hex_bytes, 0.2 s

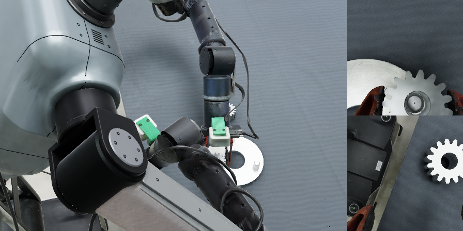R -43 980 580, -24 91 35, 82 0 58, 57. L 98 1005 598, 1 75 -66, -100 1 -1, 42. Camera 1049, 0 81 59, 100 0 0

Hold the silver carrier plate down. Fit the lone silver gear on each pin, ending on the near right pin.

8008008008008008005D97E27EA818800800800FFF
